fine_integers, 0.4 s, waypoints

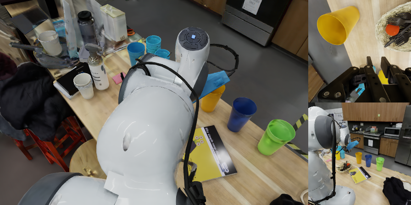R 483 291 230, 39 23 -89, -90 30 -31, 23. Camera -2 -39 821, 43 46 -78, 73 -68 0
48270,29069,22957,-16296,21202,-699,2325

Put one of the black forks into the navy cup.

41401,28817,20457,-22550,16965,-3174,2258
